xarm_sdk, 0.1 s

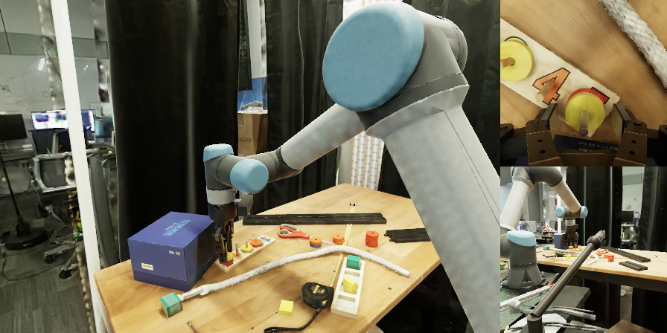R 652 61 45, 0 0 -100, -58 82 0, 48. Camera 79 500 466, 70 -67 -24, -70 -71 -5
arm.set_servo_cartesian([651.7, 61.3, 44.8, -179.9, 0.0, -144.6])
arm.set_gripper_position(482)

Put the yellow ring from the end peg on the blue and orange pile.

arm.set_servo_cartesian([652.0, 60.3, 45.0, -180.0, 0.0, -144.7])
arm.set_gripper_position(450)
